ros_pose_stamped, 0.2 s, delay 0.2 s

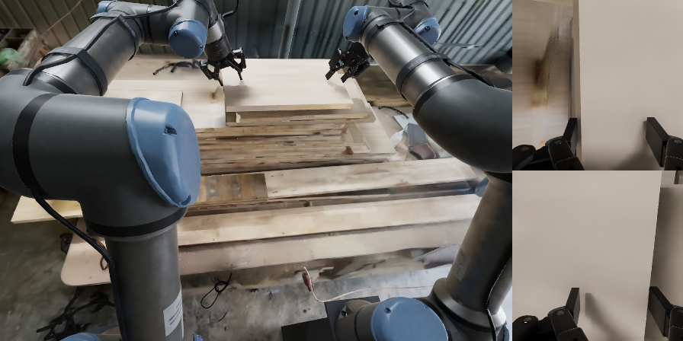R 746 -359 346, 11 35 -93, 13 -93 -33, 62. L 736 9 343, 17 -32 -93, 4 -94 33, 62. Camera 25 43 849, 55 -13 -82, -10 -99 9
right_pose: {position: {x: 0.7460, y: -0.3595, z: 0.3459}, orientation: {x: -0.981, y: -0.057, z: -0.064, w: 0.172}}
right_gripper: {position: 0.0622}
left_pose: {position: {x: 0.7363, y: 0.0087, z: 0.3430}, orientation: {x: 0.982, y: 0.036, z: 0.079, w: 0.166}}
left_gripper: {position: 0.0624}

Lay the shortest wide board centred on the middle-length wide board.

right_pose: {position: {x: 0.7475, y: -0.3820, z: 0.3418}, orientation: {x: -0.980, y: -0.059, z: -0.064, w: 0.177}}
right_gripper: {position: 0.0616}
left_pose: {position: {x: 0.7385, y: -0.0269, z: 0.3390}, orientation: {x: 0.981, y: 0.029, z: 0.081, w: 0.172}}
left_gripper: {position: 0.0616}
